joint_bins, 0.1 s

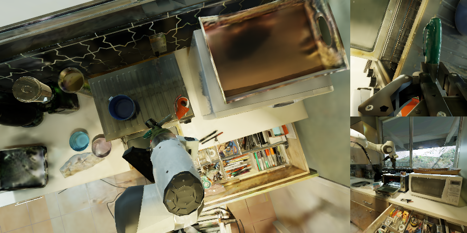R joints -1 16 -1 -76 12 113 55, 734 21 357, 34 18 -92, 80 46 38, 18. Camera 735 -46 917, 5 -1 -100, -17 -98 0

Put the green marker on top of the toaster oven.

129 137 128 138 128 127 129 0
